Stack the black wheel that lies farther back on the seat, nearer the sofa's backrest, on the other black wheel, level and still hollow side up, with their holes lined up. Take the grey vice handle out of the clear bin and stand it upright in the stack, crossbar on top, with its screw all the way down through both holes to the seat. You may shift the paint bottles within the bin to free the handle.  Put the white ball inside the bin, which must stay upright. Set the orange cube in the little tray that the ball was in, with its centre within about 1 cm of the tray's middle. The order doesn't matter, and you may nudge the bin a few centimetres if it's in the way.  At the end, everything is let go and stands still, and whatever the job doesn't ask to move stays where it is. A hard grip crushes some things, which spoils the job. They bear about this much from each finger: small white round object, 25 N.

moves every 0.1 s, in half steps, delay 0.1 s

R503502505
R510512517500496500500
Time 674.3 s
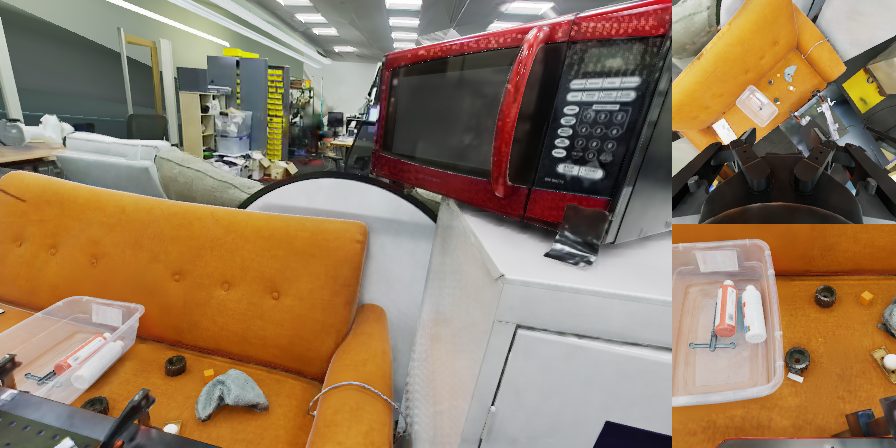C521 R389459391501600502561501421085

R523526539500490500500
R538546563500484500500
R552568589500478500500
R565594613502470500500
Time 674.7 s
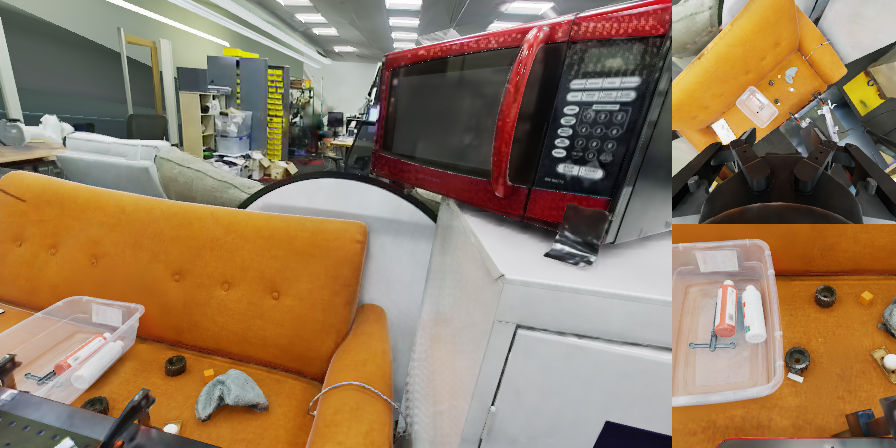C521 R391461395501600502564501423085

R574622632502464500500
R581652648502458500500
R583684655502454500500
R563654621502462500500
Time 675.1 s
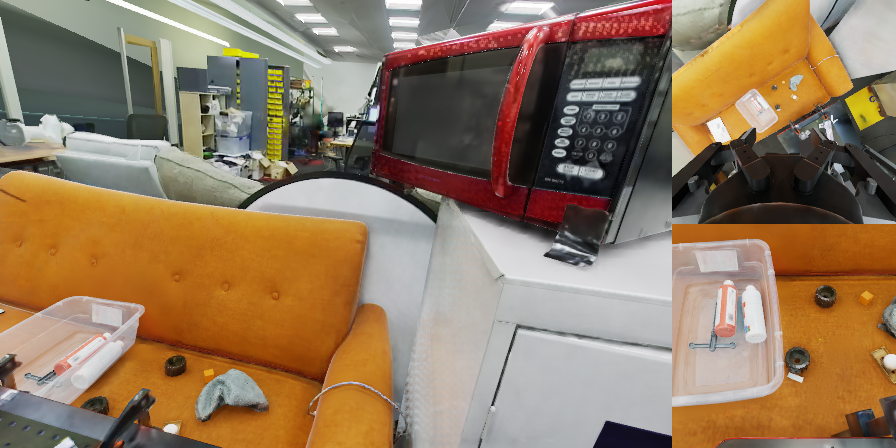C521 R402476413501600503575502434085

R559678620502460500500
R555706617502456500500
R553746620502450500500
R539704592500458500500
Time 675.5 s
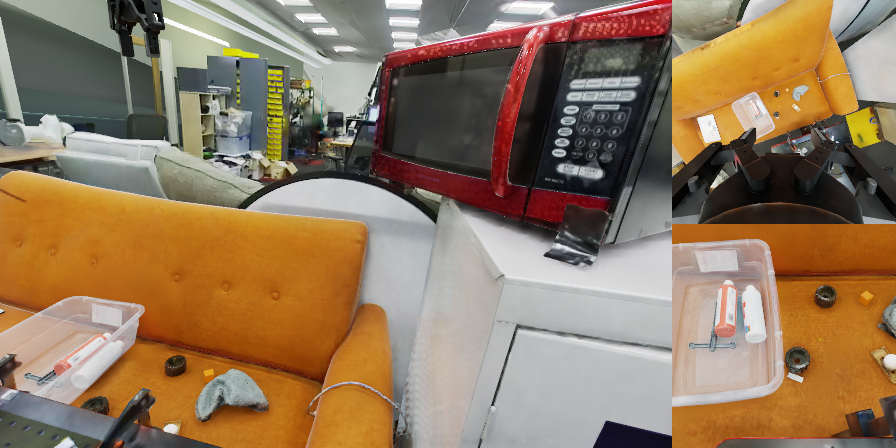C521 R410498428500600505585502448085

R531732584500454500500
R521756573500452500500
R512710552500460500500
R503740544502456500500
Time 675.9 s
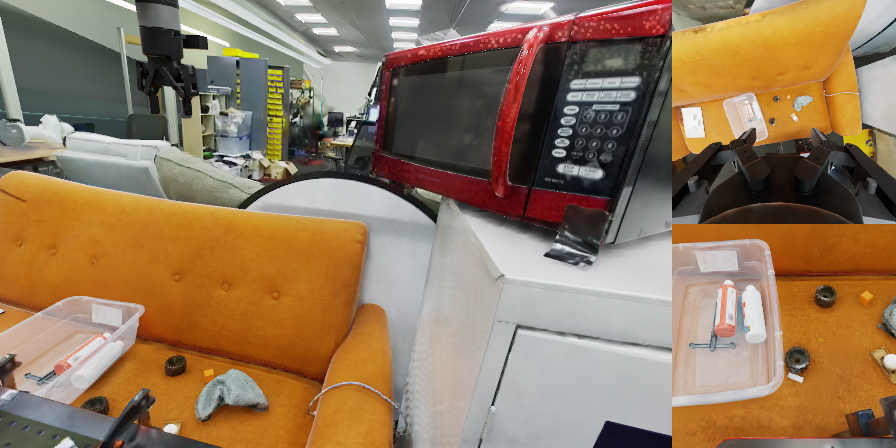C521 R414521438500600505593502463085

R493764529502452500500
R489714518502462500500
R478740505502456500500
R466756487500454500500
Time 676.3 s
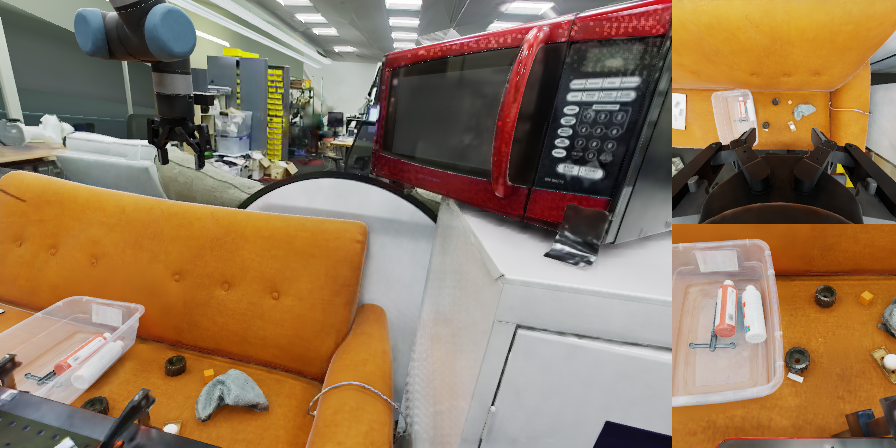C521 R414552443499600506598502482085

R467706482500462500500
R457724467500458500500
R447730450502456500500
R434742432502454500500
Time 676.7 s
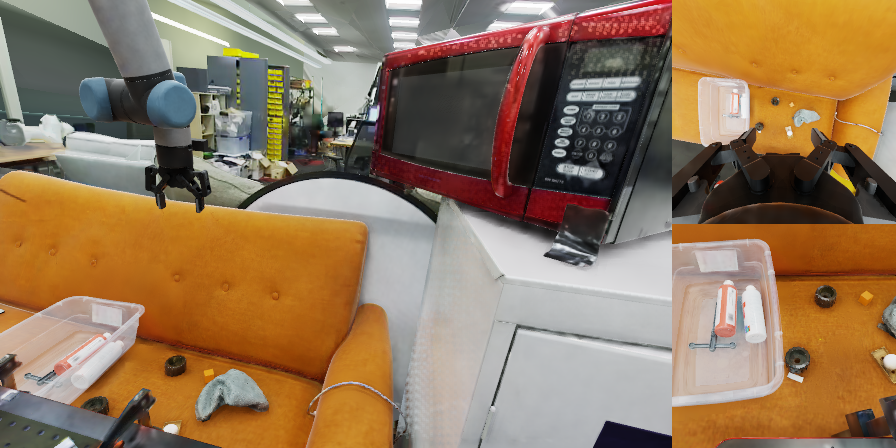C521 R411579442499600507600501499085

R445692441502462500500
R437688429500462500500
R433676420500464498500
R429670412500464498500
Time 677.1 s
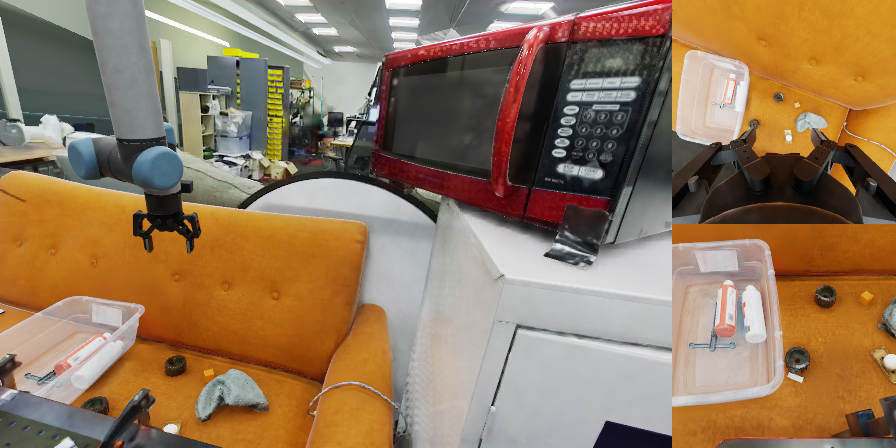C521 R404603435498600508599501516085

R428660408500466498500
R433638411500468500500
R443610422500474500500
R455580439500480500500
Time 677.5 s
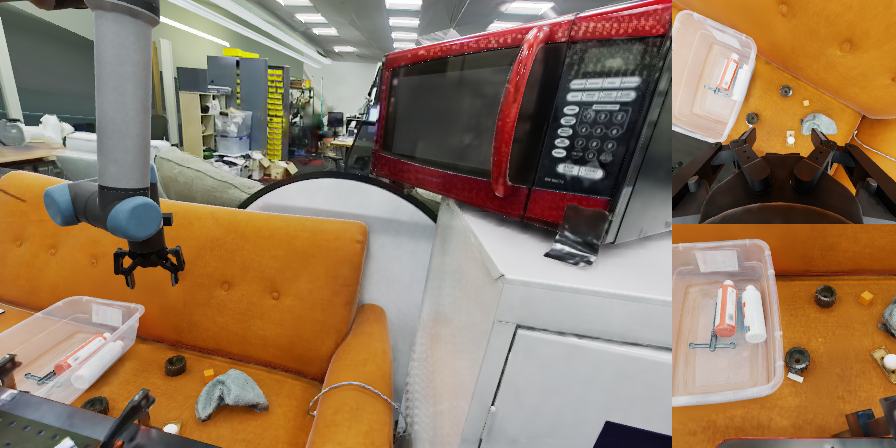C521 R397621425498600508596500530085

R469552457500488502500
R478530472500494502500
R486516480
R491510487
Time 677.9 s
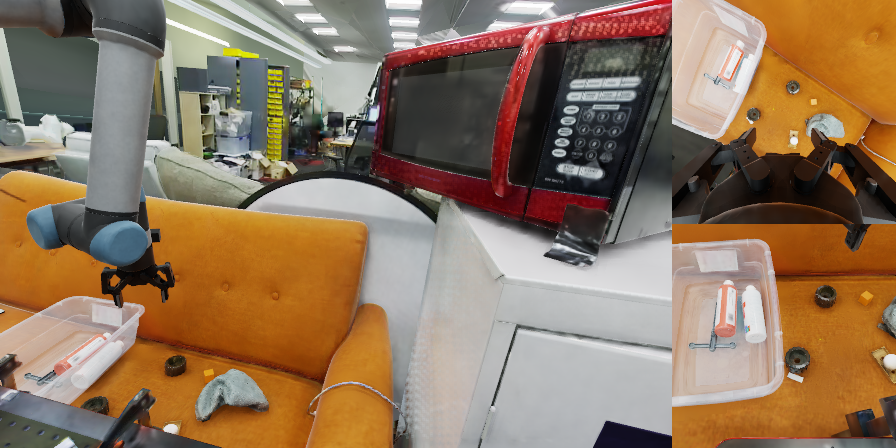C521 R394627421497600509594499534085

R492506490
R494504490
R494504490
R496502493
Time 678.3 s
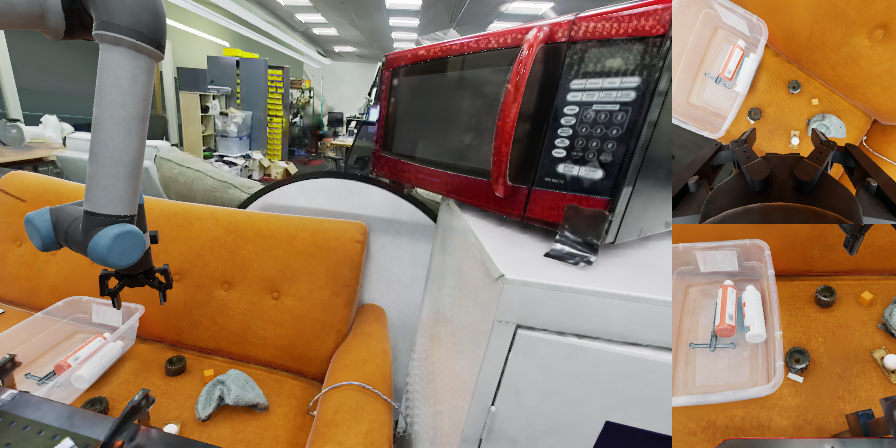C521 R393628420497600508594500534085

R499500496
hold
hold
hold
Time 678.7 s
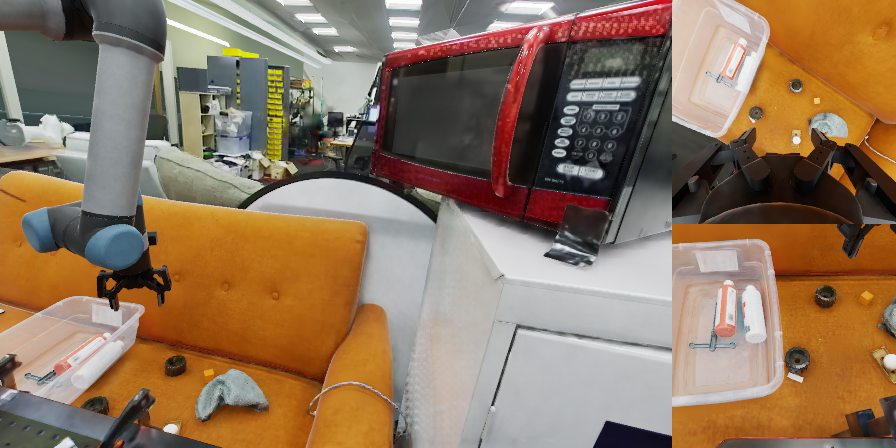C521 R393628420497600508594500534085

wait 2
R502508509502498500500
R504532526503494503500
R508568549507490506500
R511612573512484511500
R514652594517480516500
R514684609520474519500
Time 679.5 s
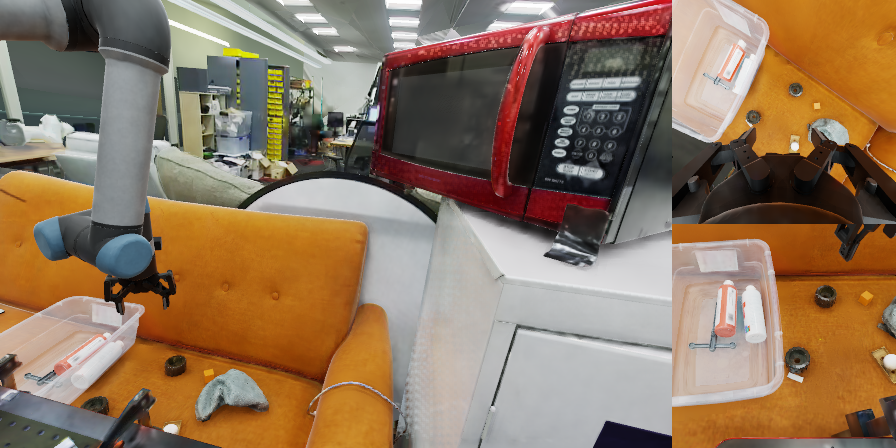C521 R394637426493599511592502539085

R511706614523472522500
R507714611527470523500
R504710602530470522500
R497696586530470520500
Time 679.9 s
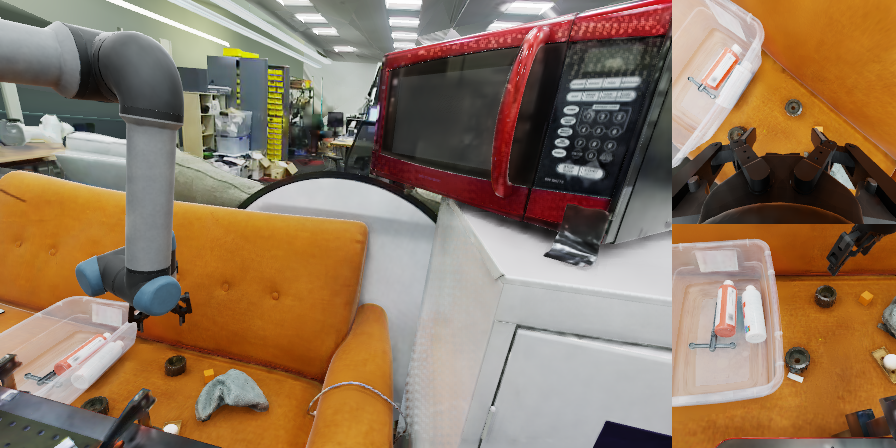C521 R395661440482597519587506550085

R495674571527472517500
R491642551523476514500
R491606535518482511500
R493568521513490507500
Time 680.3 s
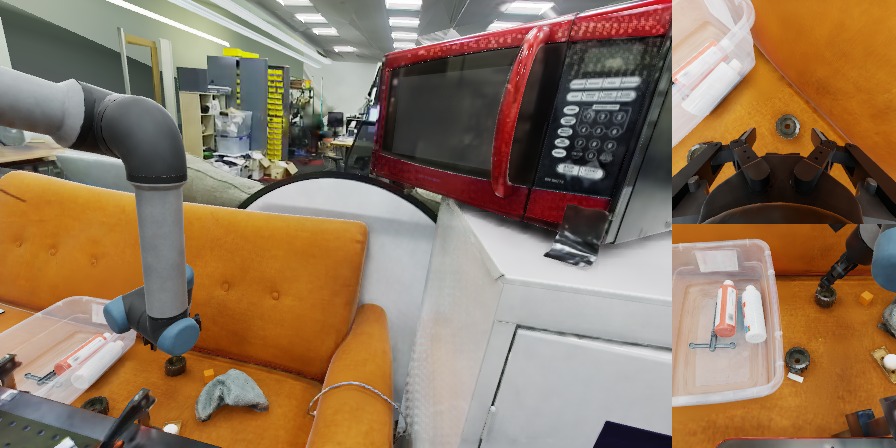C521 R395681448473592527580506560085

R495540511507494504500
R497522505
R498512501
R500506502
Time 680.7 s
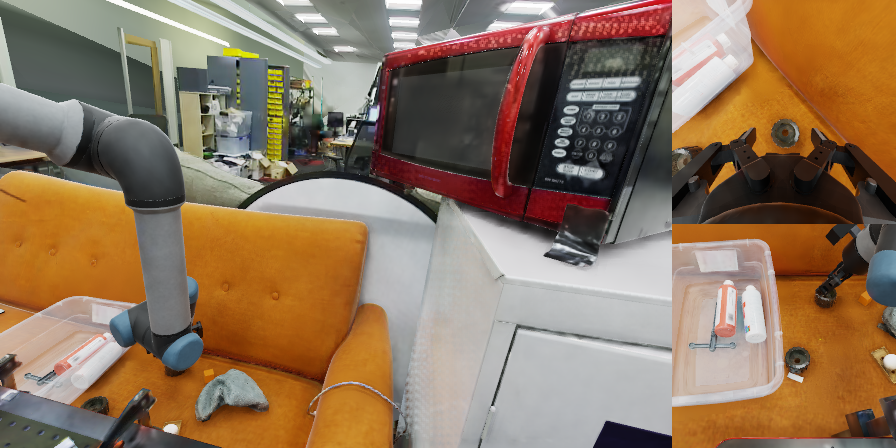C521 R394685449471591529579505562085

hold
hold
hold
hold
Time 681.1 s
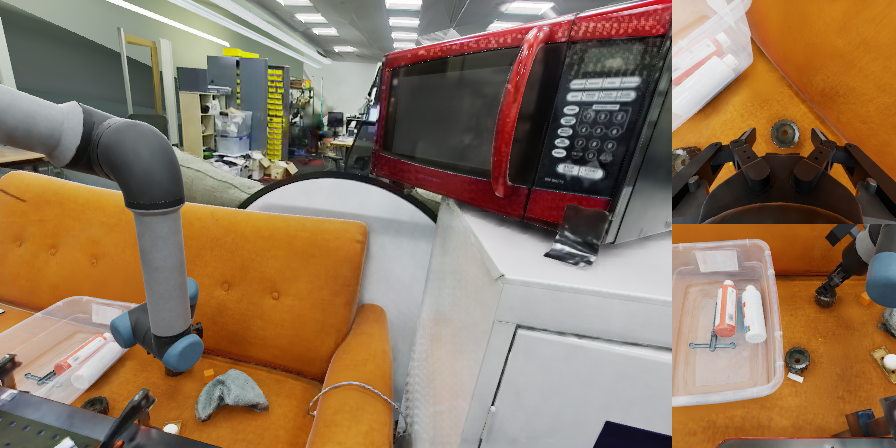C521 R394686449471591529578505562085

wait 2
R500512502
R501522504
R500534506
R501542504
R500546502
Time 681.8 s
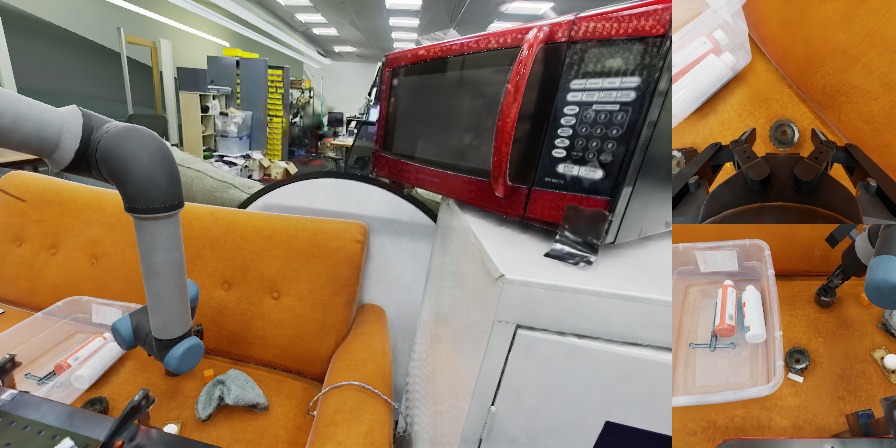C521 R395689450471591529578505562085

R498548500
R498546500
R498534500
R498532500
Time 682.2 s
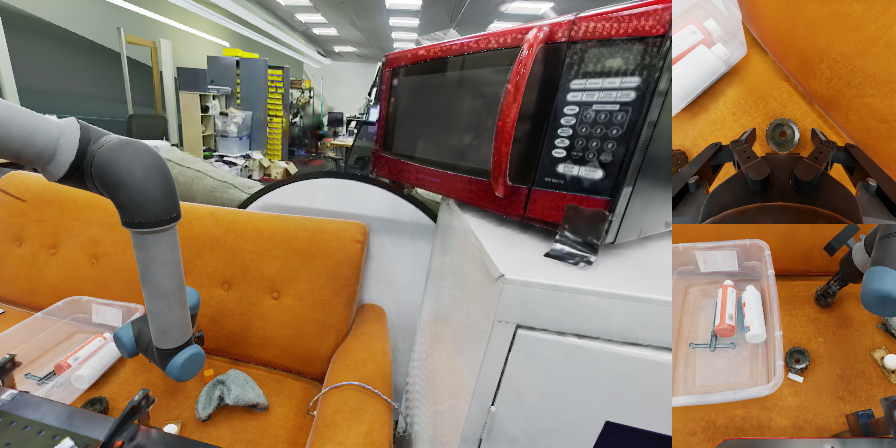C521 R395694450471591529578505562085

R499530498
R499524498
R499520498
R498516500
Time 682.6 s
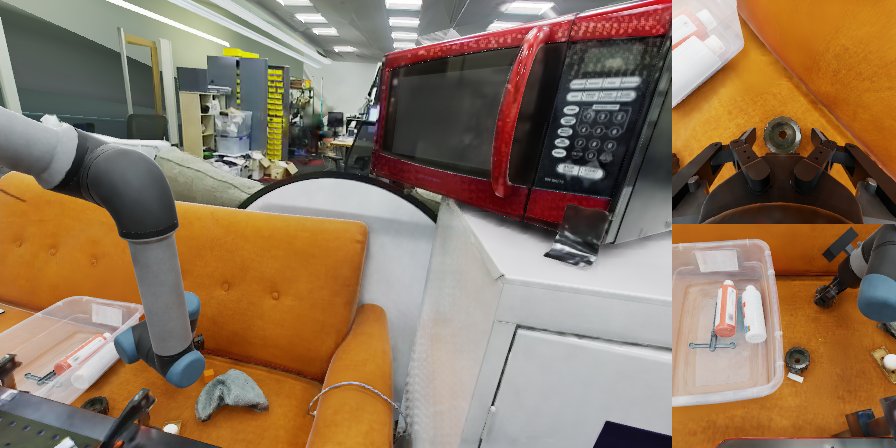C521 R395697450471591529578505562085

R498510500
R498506500
R498504500
hold
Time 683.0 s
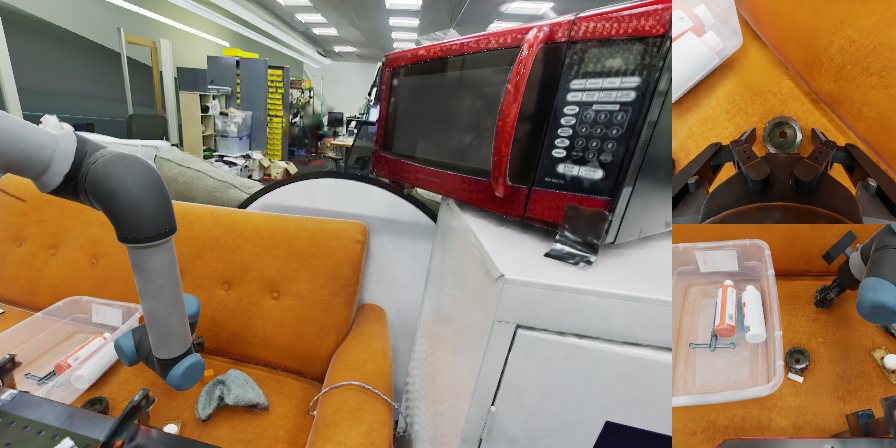C521 R394699450471591529578505562085

R498502500500500500460
R500502500500500500460
R500500500500500500460
hold
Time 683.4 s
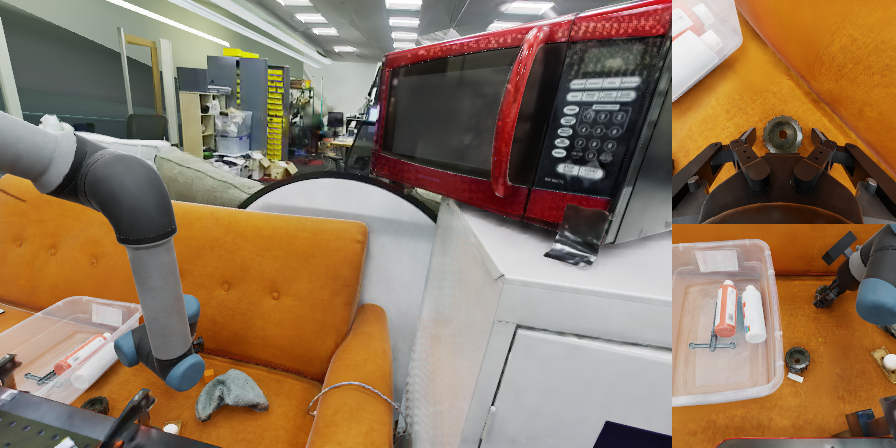C521 R394699449471591529578505562075

R500500500500500500460
R500500500500500500460
R500500500500500500460
R500500500500500500460
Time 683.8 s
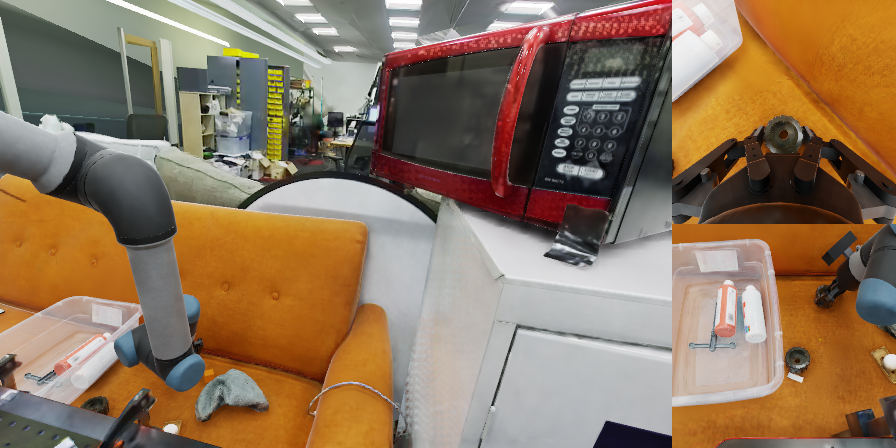C521 R394699450471591529578505562058

R500488500500500500460
R500476500
R500456500
R501438502
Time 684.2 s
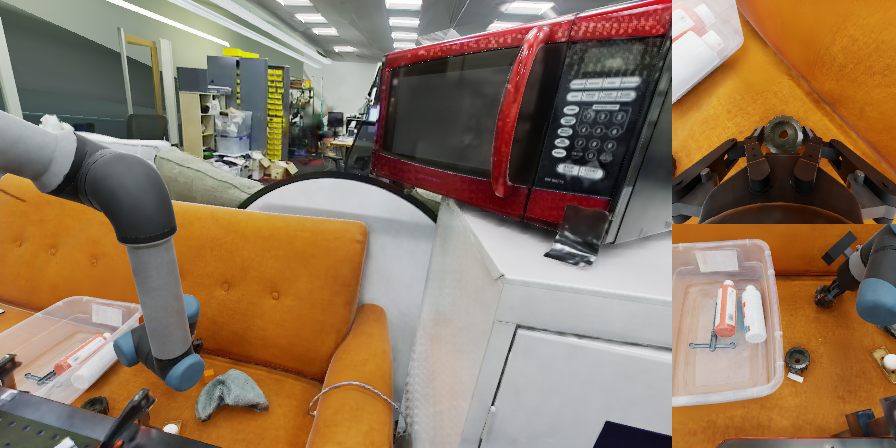C521 R394698449471591529578506562058

R503444505
R502456507
R502472507
R504482507
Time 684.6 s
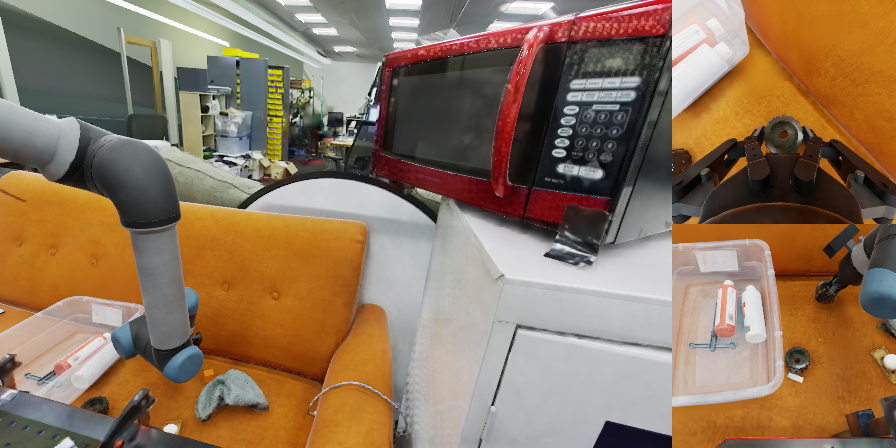C521 R394692449471591529578506562058

R504488507
R504492507
R505492505
R503496505
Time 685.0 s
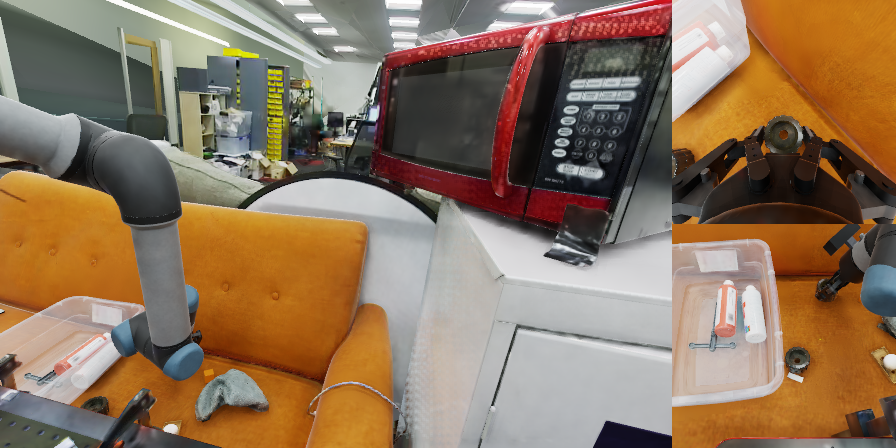C521 R394691449471591529578505562058

R501498502
hold
hold
hold
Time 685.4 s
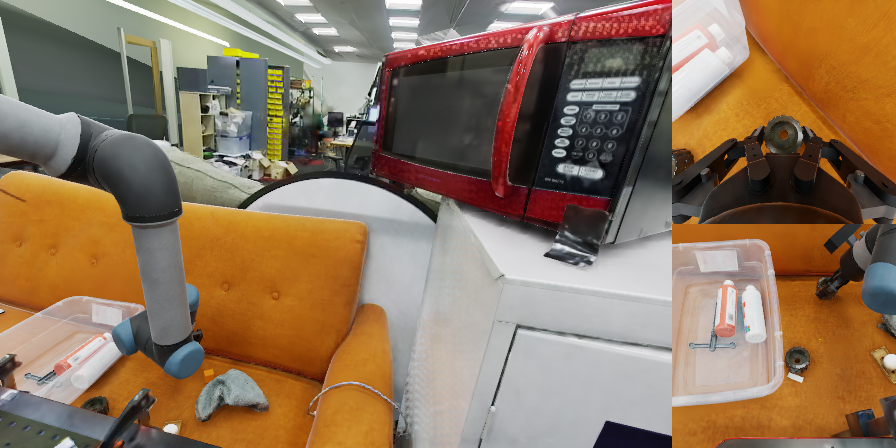C521 R394691450471591529578505562058

hold
R499502496498498500490
R495502488498492500490
R491502477497482497490
R485502461497470495490
R478502447495458495490
R472500431495446495490
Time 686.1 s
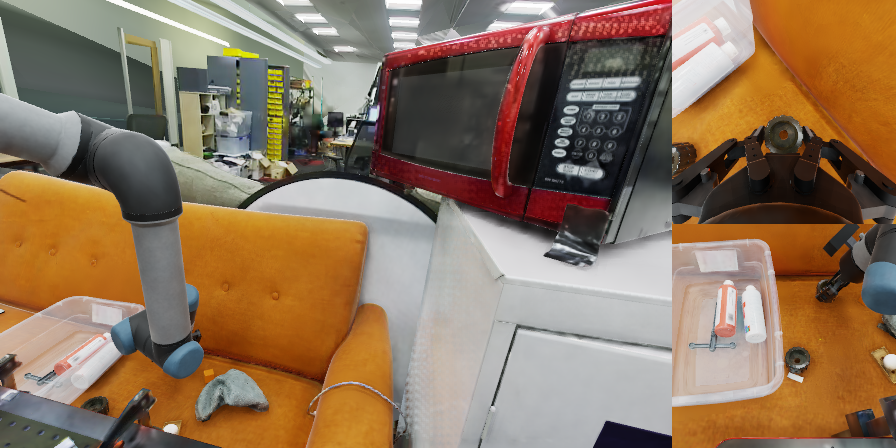C521 R393691447470592527574505567058

R467498418495436497490
R462494406496428499490
R458490397496422501490
R455486392497418503490
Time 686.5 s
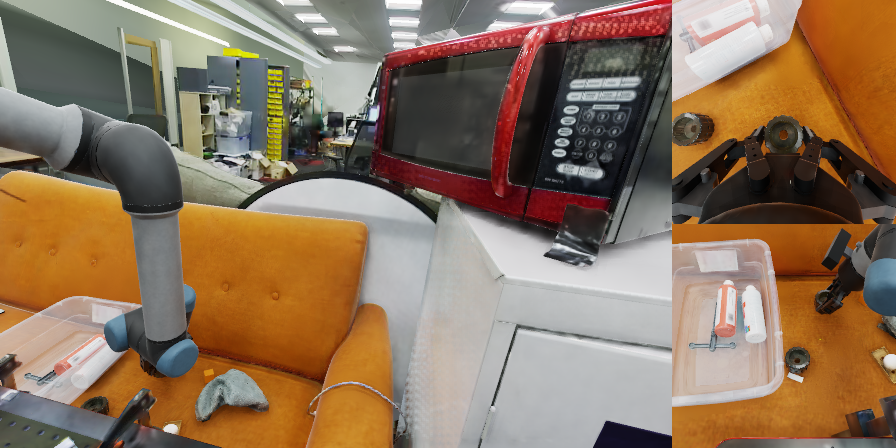C521 R389691437466593515552505585058

R454482388499418506490
R454478388500418508490
R453474389501420511490
R456472394501424513490
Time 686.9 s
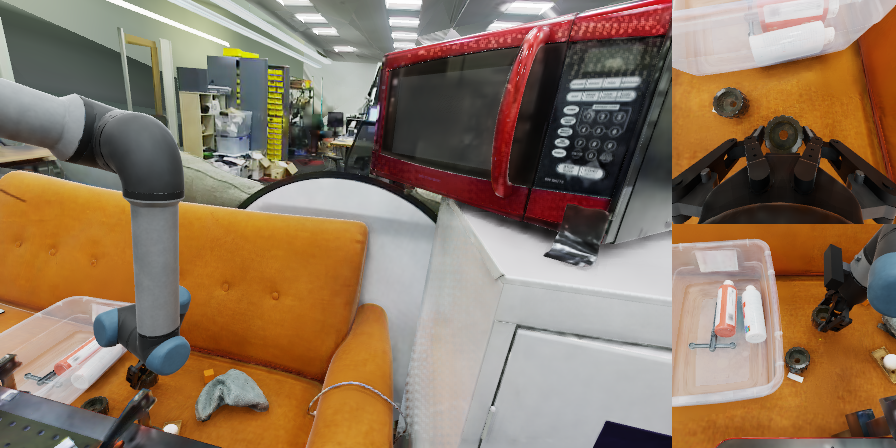C521 R383689424461592502520507598058

R460470404502432515490
R463472415502440515490
R470474429503452513490
R480480448501464511490
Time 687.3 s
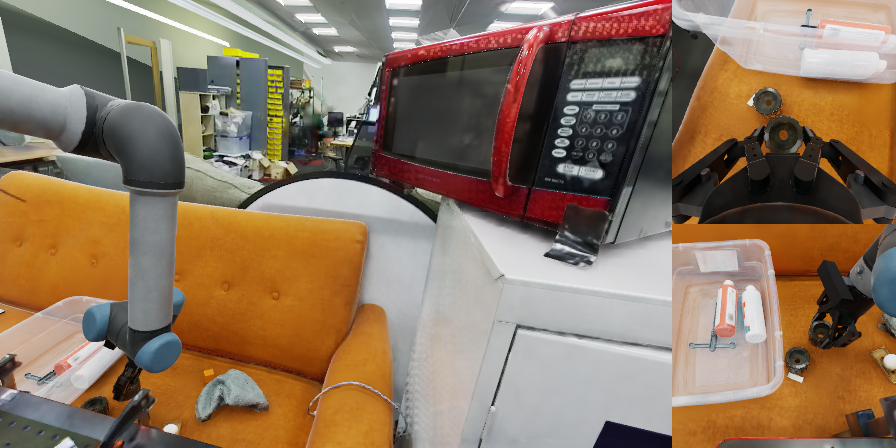C521 R378686412456590491492506599058

R488486466500478506490
R495492480501488504490
R499494489500494502490
R500496494
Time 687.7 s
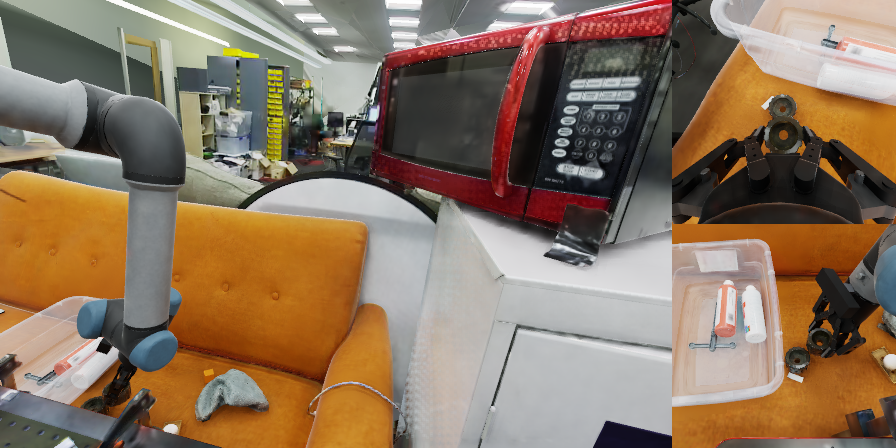C521 R376684409455588487483505598058

hold
hold
hold
hold
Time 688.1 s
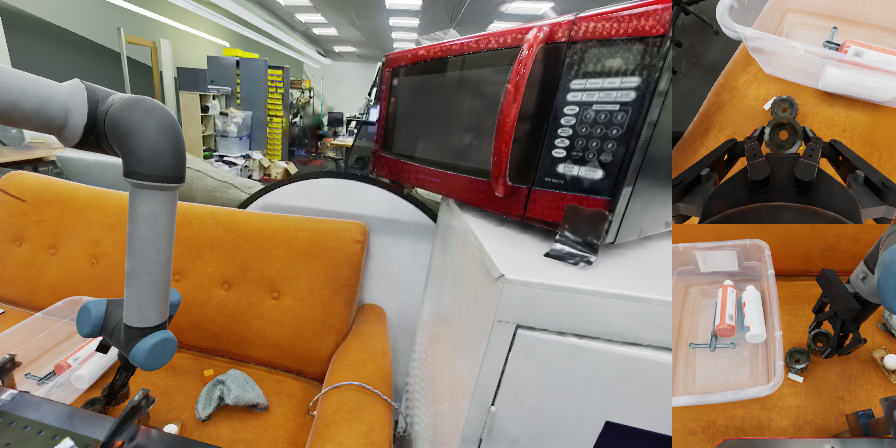C521 R376684408455588487482506598058

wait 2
R488504499
R476506496
R467508494
R467508494
R459510490
R456512487
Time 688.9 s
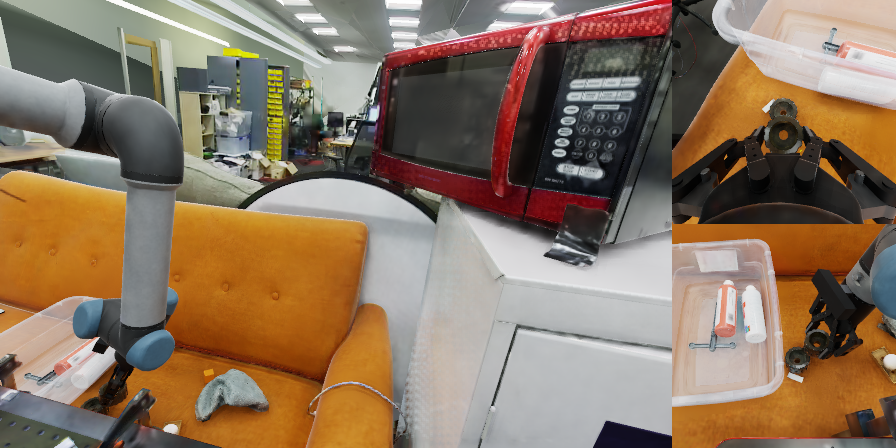C521 R374684408455588487482505598058

R450512486
R456512485
R454512485
R452512484
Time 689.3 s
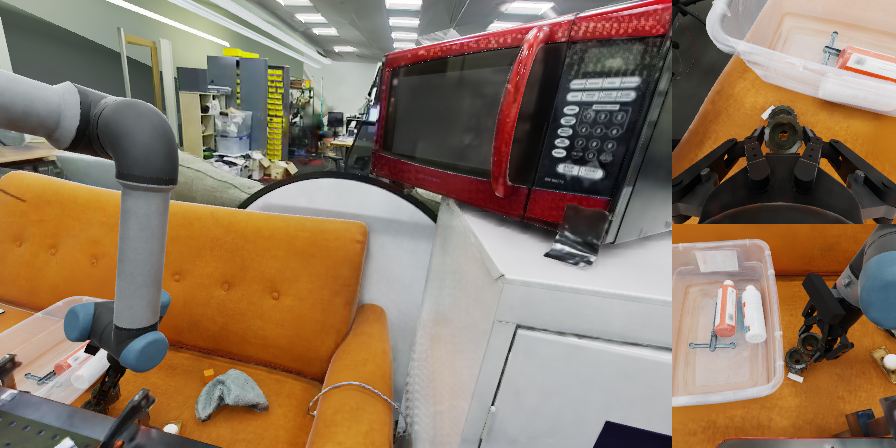C521 R369685407455589487482505598058

R450512484
R456510485
R466510487
R476510488
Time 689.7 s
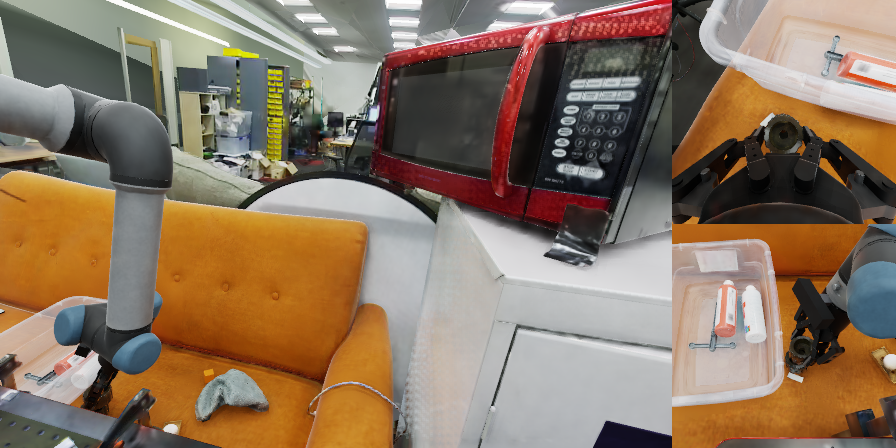C521 R365686407455589487482505598058

R484510490
R488510491
R491510494
R493510494
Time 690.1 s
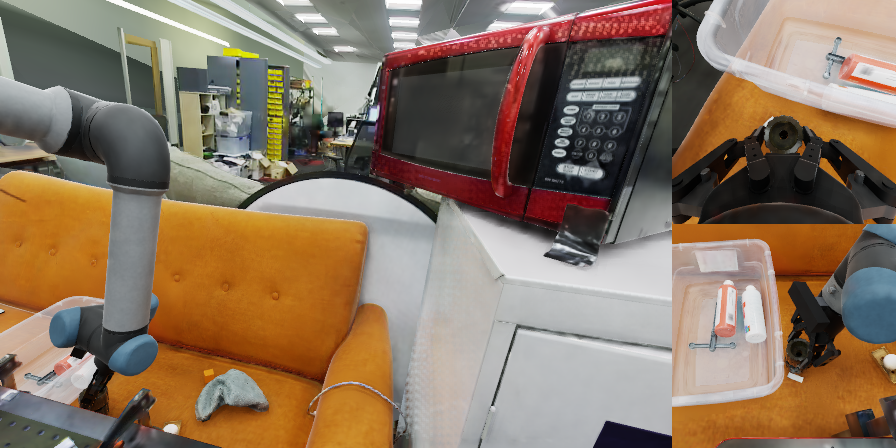C521 R364687406455588487482505598058

R493510496
R493510496
R493510496
R493510496
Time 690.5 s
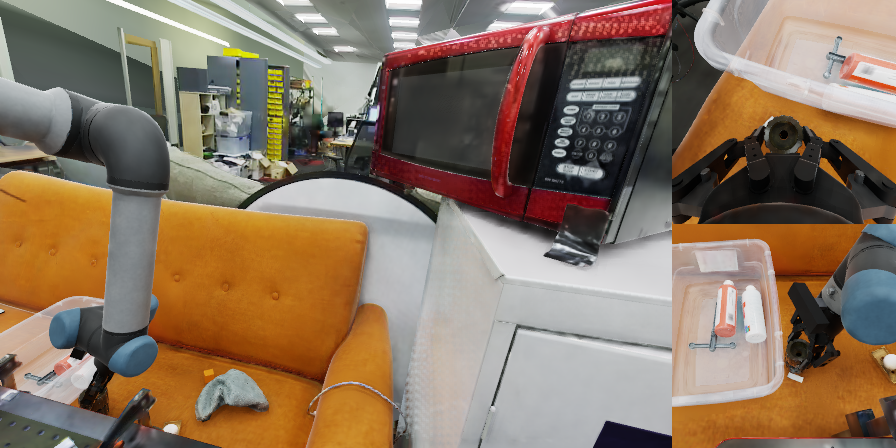C521 R364687406455588487482505598058

R493508494500500500527
R495508495500500500527
R495506495500500500527
R495506495500500500527
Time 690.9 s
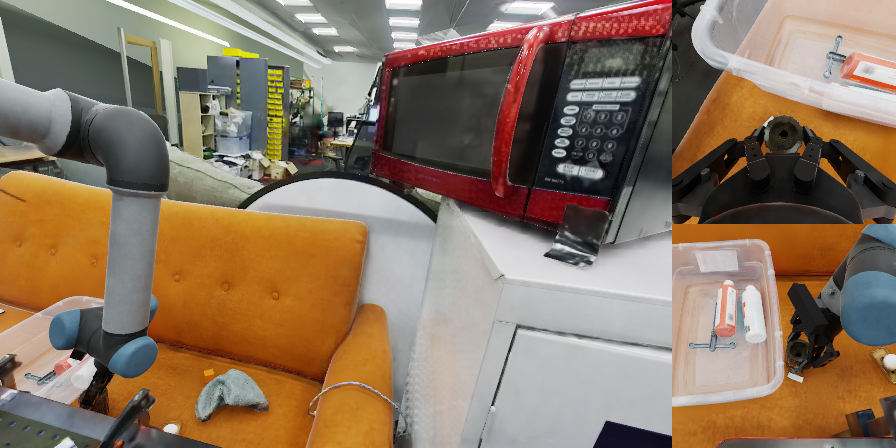C521 R363688406455589487482505598058

R495504497500500500527
R497504497500500500512
R504492501
R512480503
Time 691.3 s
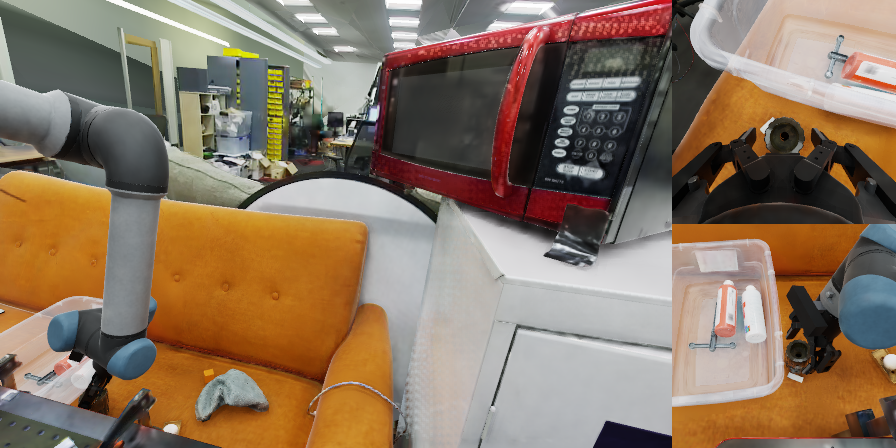C521 R363688405455589487482505598085

R526460504
R541440510
R550426513500500500469
R556418514500500500469
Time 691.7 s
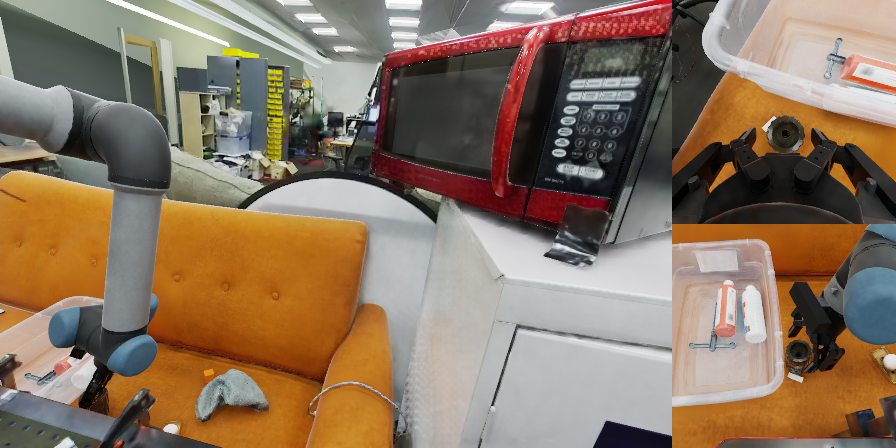C521 R365684405455588487482505598085

R547434512500500500469
R533452508
R521470505500500500478
R514482503500500500492
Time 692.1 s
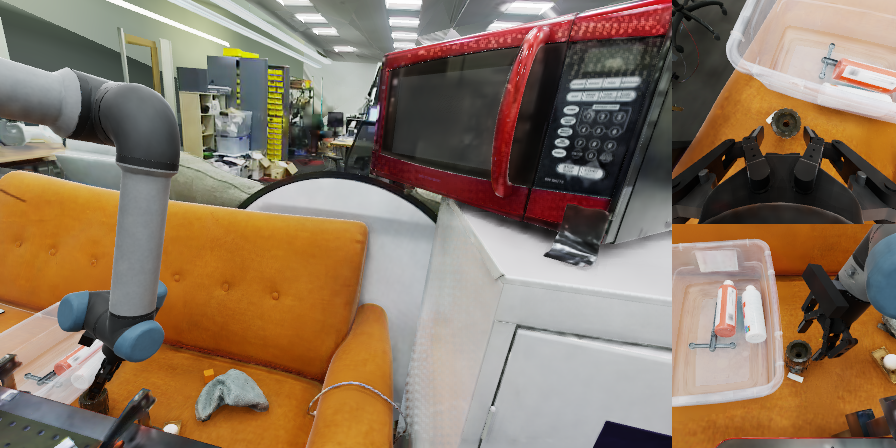C521 R370677406455588487482506598054

R509488504
R509492504
R507494504
R505496503
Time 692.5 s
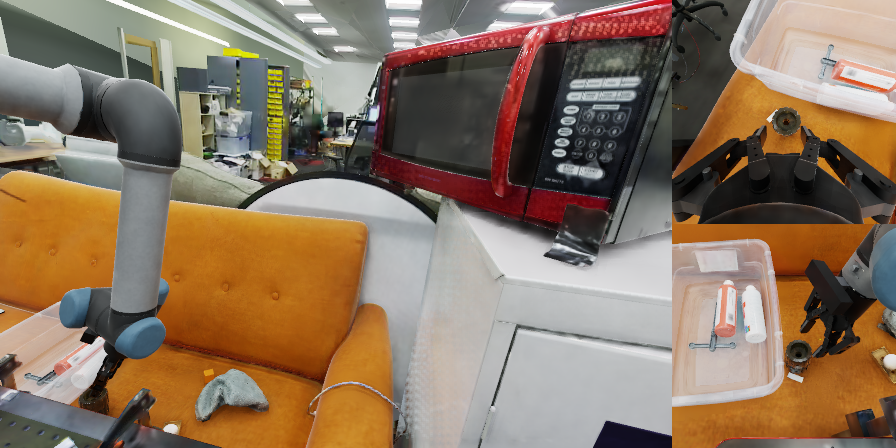C521 R371676407455588487482506598054

R503498503
hold
hold
hold
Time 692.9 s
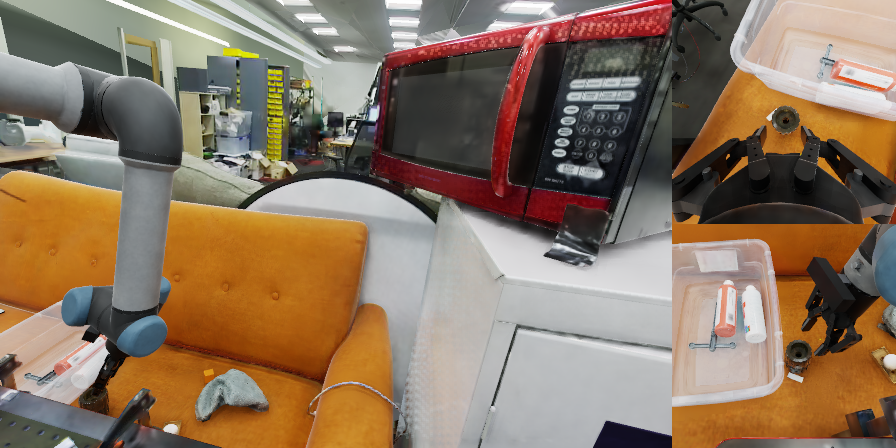C521 R371676407455588487482506598054

hold
R502502499500498500500
R517506498502492499500
R538512495503482497500
R564520491505472495500
R590526485505460495500
R613530478505450495500
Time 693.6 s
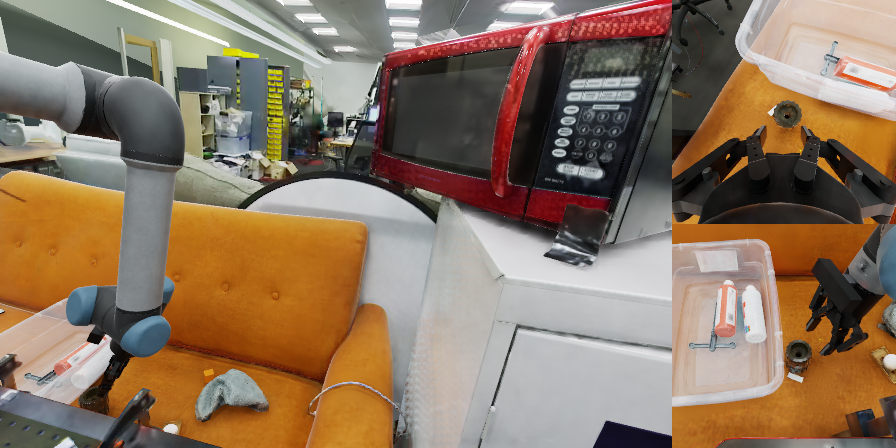C521 R375677407457589485476505597054

R630532473505442497500
R643532465504436499500
R650530459502432500500
R649526455501432504500
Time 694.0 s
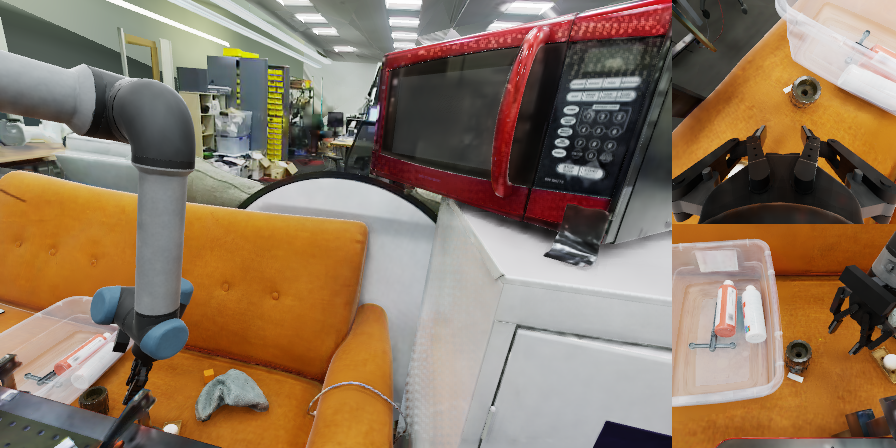C521 R393680404464590477452503588054

R646522452499432506500
R636518449498436508500
R619514451498444510500
R599510457498454508500
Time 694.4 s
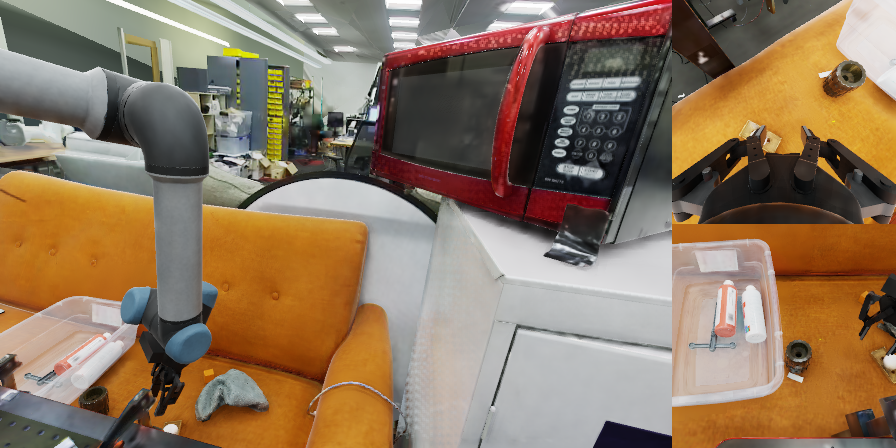C521 R408682400469590469432502573054

R572508466496466507500
R545506476497478505500
R525506483497486503500
R509504490500492502500
